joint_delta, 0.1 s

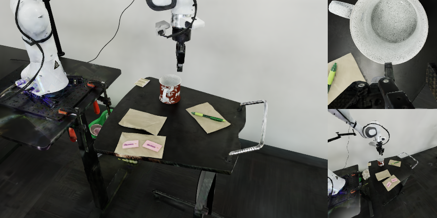R joints 52 21 -35 -121 2 137 -4, 555 153 137, 3 -16 -99, -34 93 -16, 39. Camera 837 -791 705, -27 73 -63, 94 35 0

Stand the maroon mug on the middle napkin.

R521438493394463570510499
